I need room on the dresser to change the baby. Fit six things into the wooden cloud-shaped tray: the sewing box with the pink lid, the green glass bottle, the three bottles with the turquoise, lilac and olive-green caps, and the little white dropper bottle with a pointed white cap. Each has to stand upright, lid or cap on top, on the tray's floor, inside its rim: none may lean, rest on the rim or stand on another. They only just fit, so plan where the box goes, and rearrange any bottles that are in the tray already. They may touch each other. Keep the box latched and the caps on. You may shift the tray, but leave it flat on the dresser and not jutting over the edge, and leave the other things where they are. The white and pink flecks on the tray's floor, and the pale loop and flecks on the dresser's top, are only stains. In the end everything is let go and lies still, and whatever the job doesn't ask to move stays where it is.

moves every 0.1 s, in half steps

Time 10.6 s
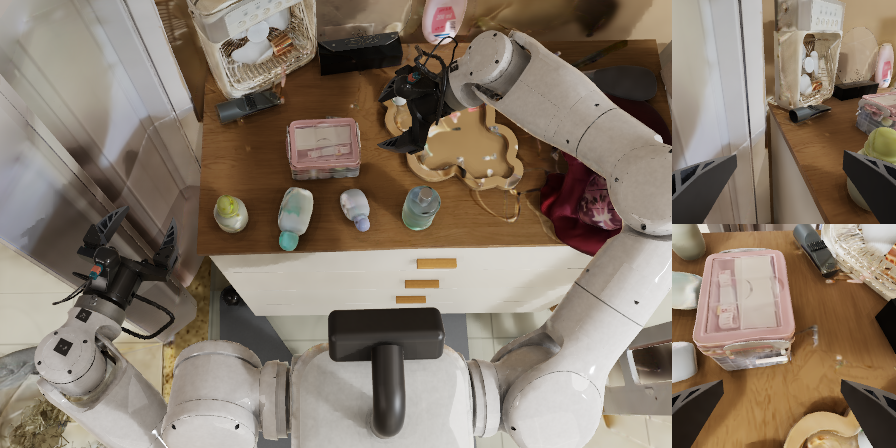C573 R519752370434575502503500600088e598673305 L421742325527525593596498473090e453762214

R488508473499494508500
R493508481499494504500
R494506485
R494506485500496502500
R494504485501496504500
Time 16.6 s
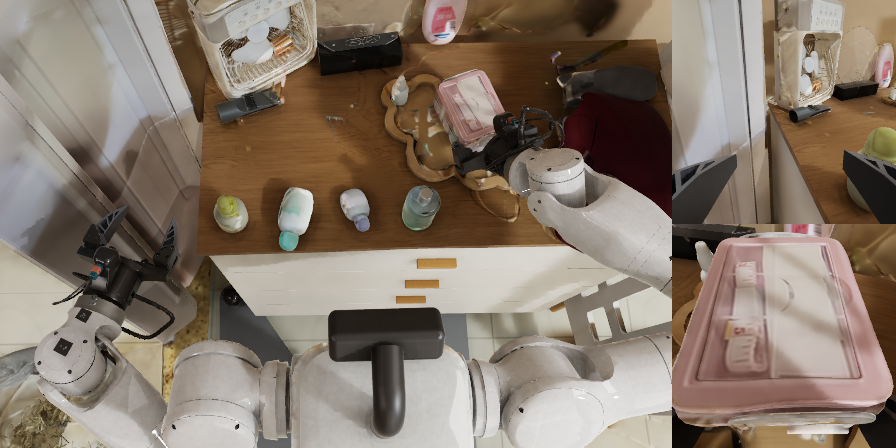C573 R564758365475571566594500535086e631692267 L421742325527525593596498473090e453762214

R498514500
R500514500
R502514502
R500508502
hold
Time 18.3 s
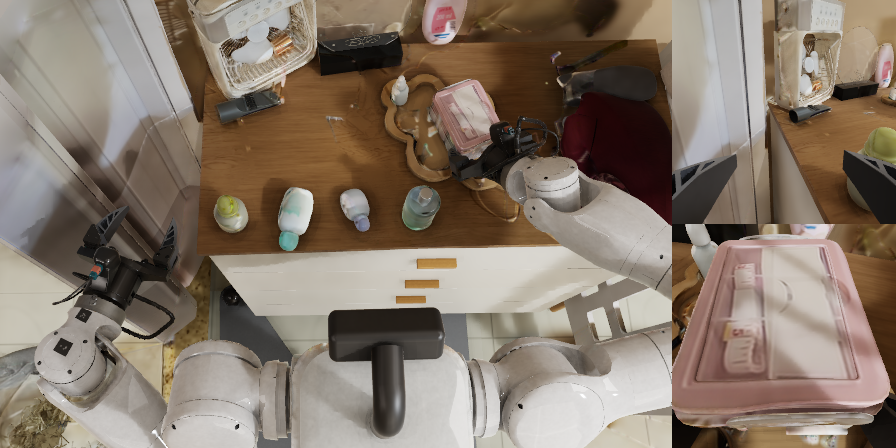C573 R564766366473570566593501537088e631693268 L421742325527525593596498473090e453762214

hold
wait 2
R509482481
R517462461
R515444460
R513438462
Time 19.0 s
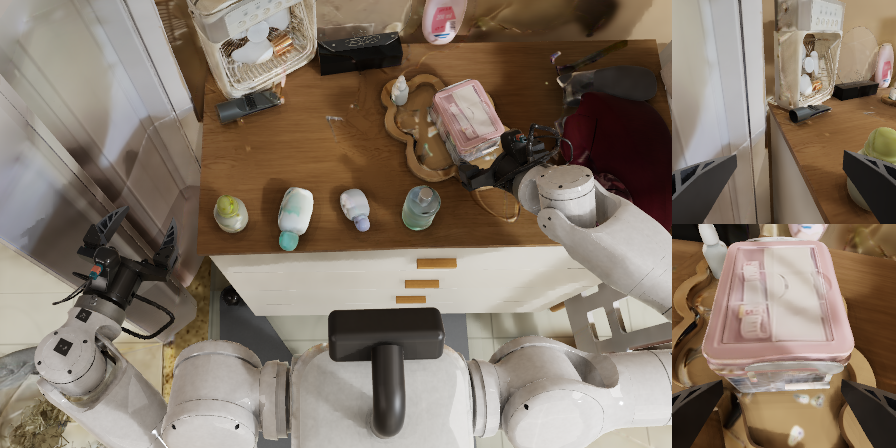C573 R567760358473572564593501537089e633699258 L421742325527525593596498473090e453762214

R495416477504498499470
R478396489504494499470
R452420493504486497482
R436458491501480496500
R427478486499478494500
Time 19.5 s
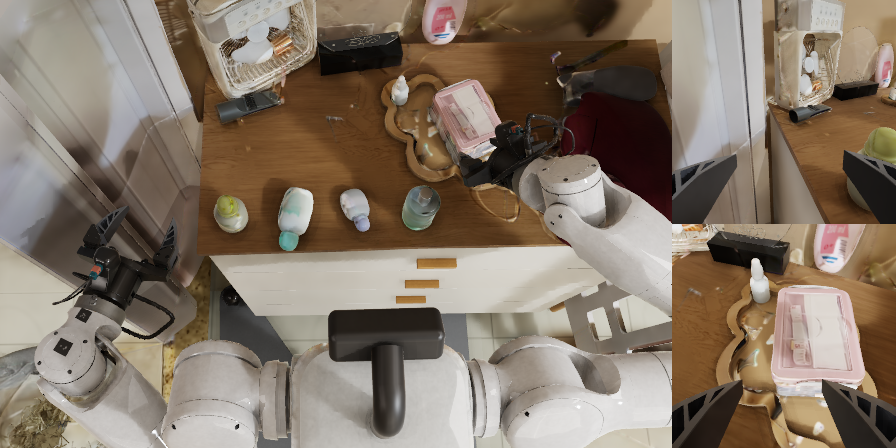C573 R558744354468572561589500546060e633697258 L421742325527525593596498473090e453762214

R451482493499486496500
R450490491499484496500
R438492489499482496500
R427494484497478494500
R450498487499484494500
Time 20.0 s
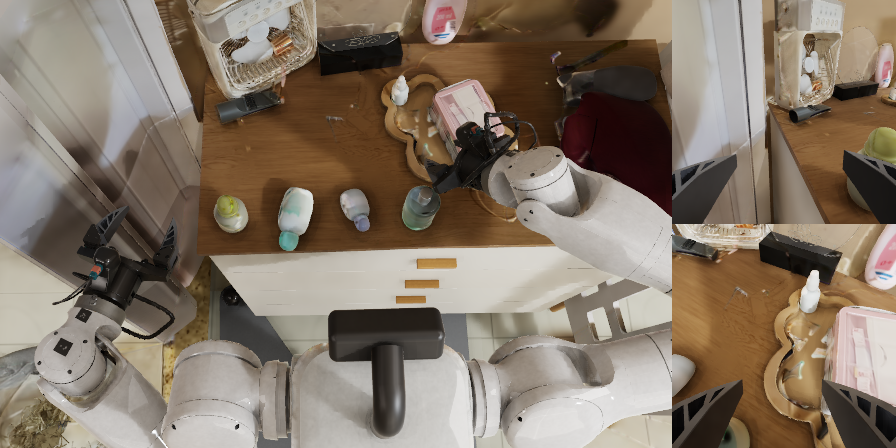C573 R543742351462575555581498559060e629685269 L421742325527525593596498473090e453762214

R450498489499484496500e483476537
R435498485497482496500e476470546
R425494484497478496500
R450496489499484496500
R450496489499486496500
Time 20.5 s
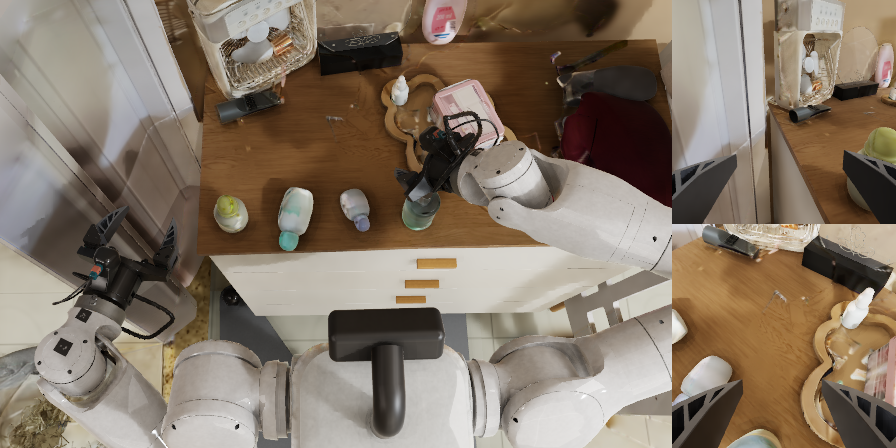C573 R530742348458577548572497569060e624678278 L421742325527525593596498473090e453762214

R436496487497482496500
R425496484497478494500
R450496489497484496500
R450496489499484496500
R438496487499482496500
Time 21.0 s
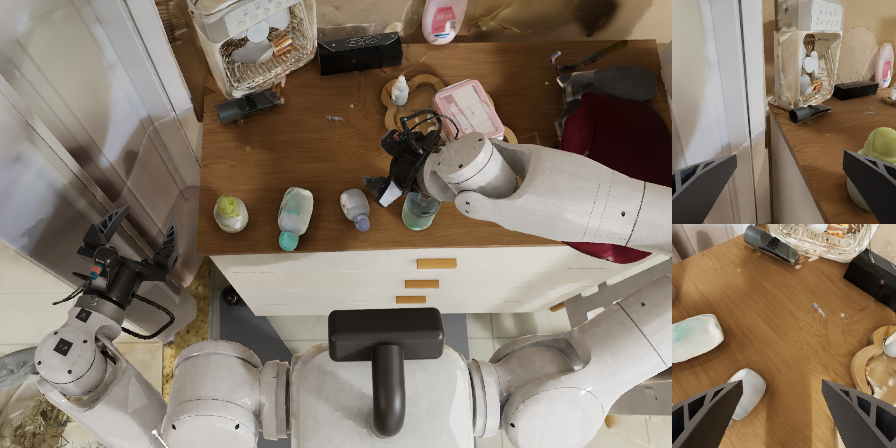C573 R515741344454580539560496580060e614670288 L421742325527525593596498473090e453762214

R425496482497478496500
R448498489497484496500
R448498489497484496500
R435496485497482496500
R427496482497478494500
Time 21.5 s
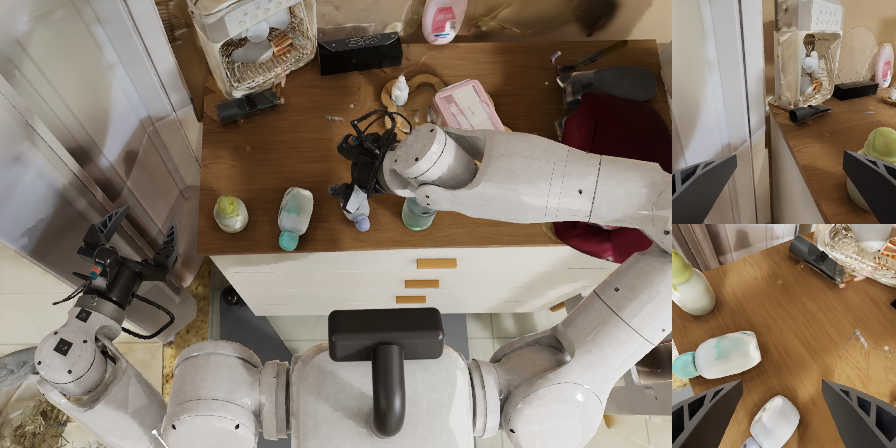C573 R499740341451582529547496588060e602665298 L421742325527525593596498473090e453762214

R450498487497484496500
R448496489500486498500
R435496485497482496500
R425496480497476494500
R448496489499484496500
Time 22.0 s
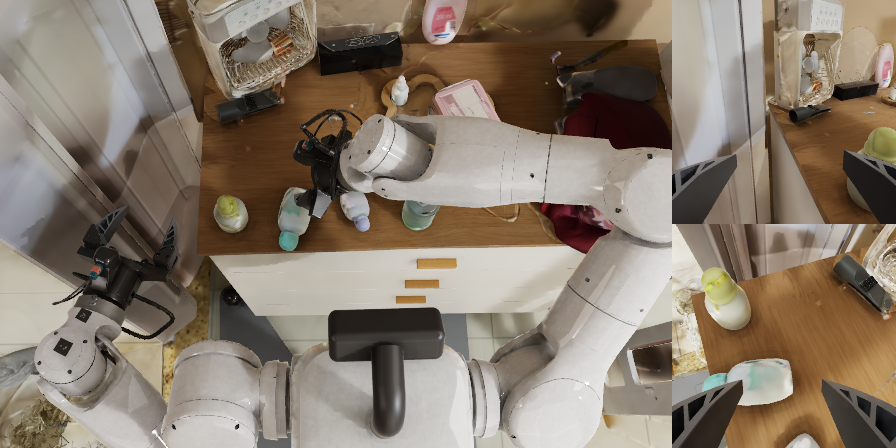C573 R485740337450584520533497594060e589663304 L421742325527525593596498473090e453762214

R450496487498486498500
R437498485497482496500
R425498482497478496500
R448496487497484496500
R452496489497486496500e446484502
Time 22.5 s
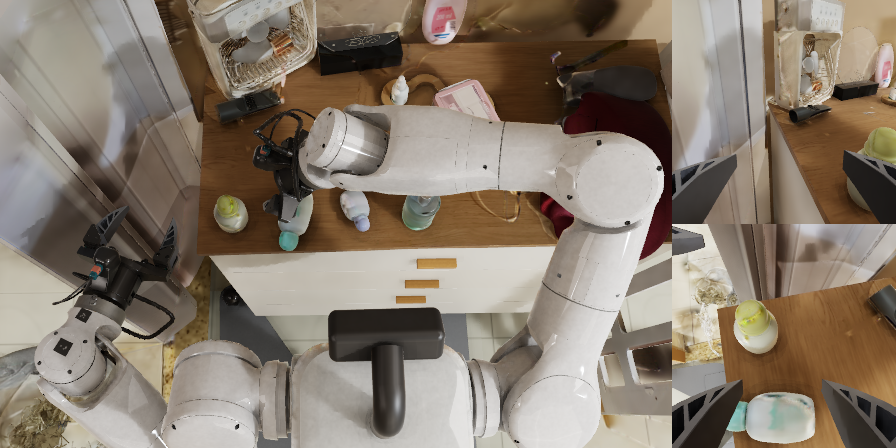C573 R470739334451586510518499598060e575662309 L421742325527525593596498473090e453762214

R446496487500486498500e439482498
R450498491501486496500
R460498491499488496500
R467498493498490498500
R479498493498494500500
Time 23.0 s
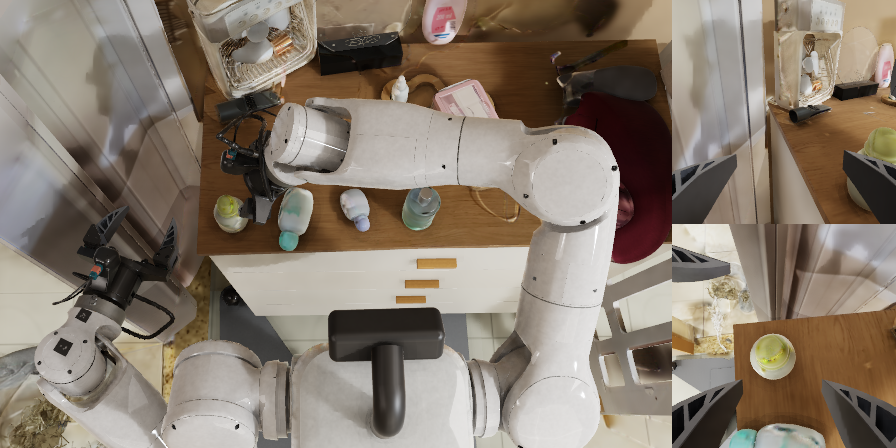C573 R460739332452588505508499600060e563660309 L421742325527525593596498473090e453762214

R483498494500496500500e474482488
R481498495500494498500e469478484
R484500498502494498500
R486500500
R487498496500496498500
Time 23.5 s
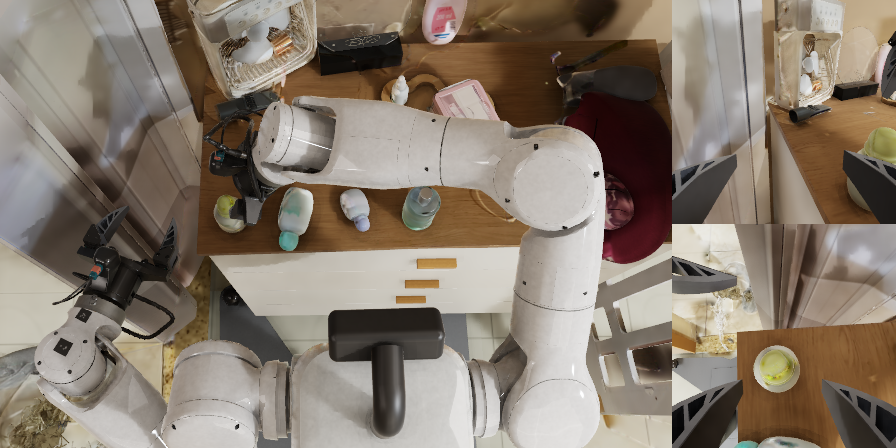C573 R456739331453588503505499600060e558658307 L421742325527525593596498473090e453762214

R485498494498494498500e476490489
R485498496e476488489
R494500501
hold
hold
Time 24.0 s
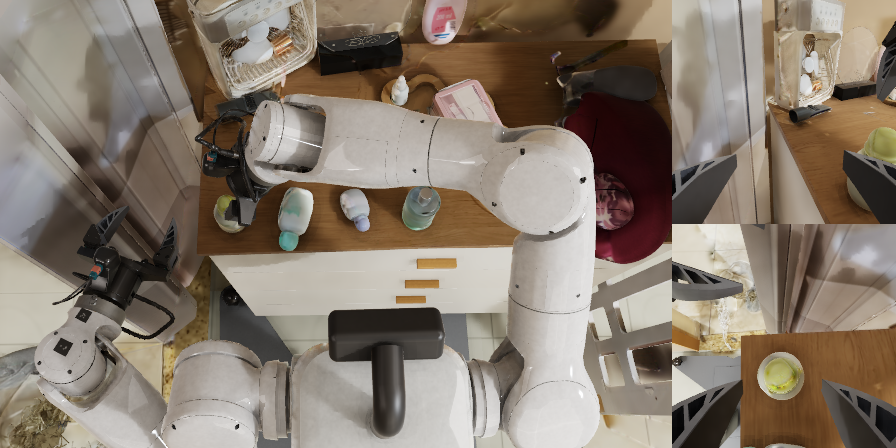C573 R454739330453588501503500600060e555658307 L421742325527525593596498473090e453762214

hold
R494522499
R490546499
R490562497
R490558497
R492544499
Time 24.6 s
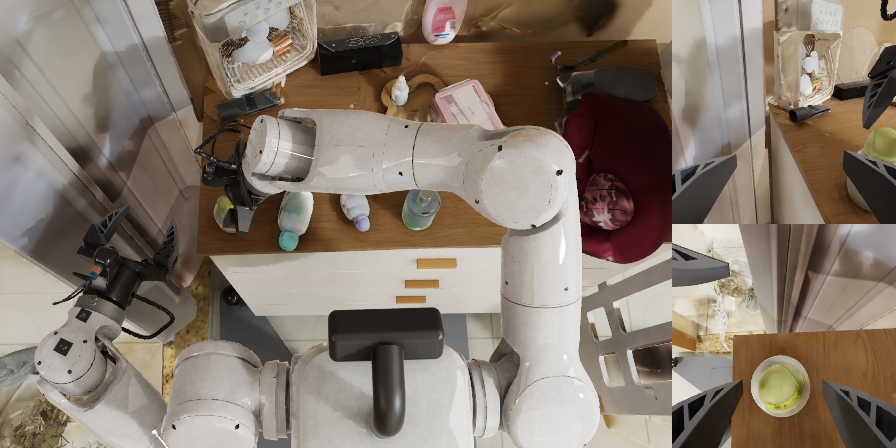C573 R452749330453588501502500600060e551662309 L421742325527525593596498473090e453762214

R494532499
R496516501500500500460
R498508500500498500460
R498502502500500500460
R500502498500500500463
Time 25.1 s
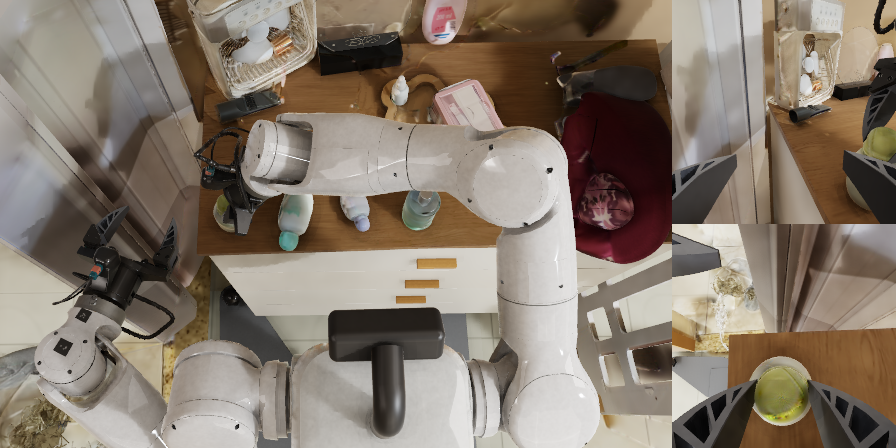C573 R451752331453588501502500600038e550663310 L421742325527525593596498473090e453762214

R500502498500500500463
R500502498500500500463
R510470503
R521438505
R537432517
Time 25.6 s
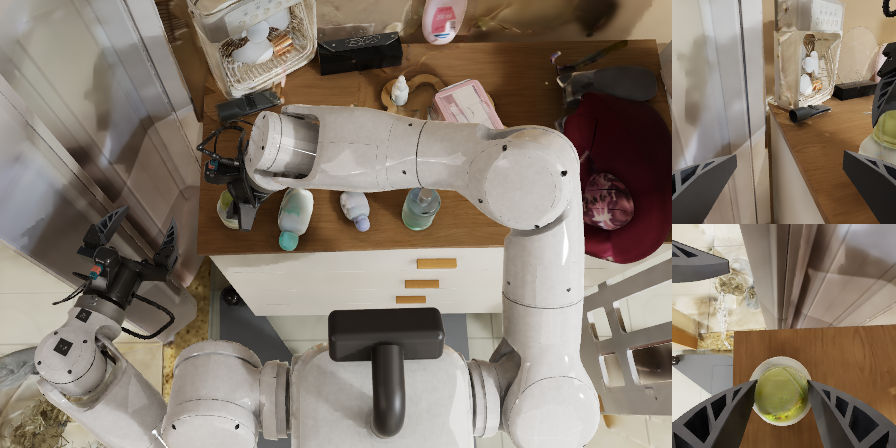C573 R454746331453588500502501600038e553660308 L421742325527525593596498473090e453762214

R551450521
R562460522
R538474515
R541484516
R557490518
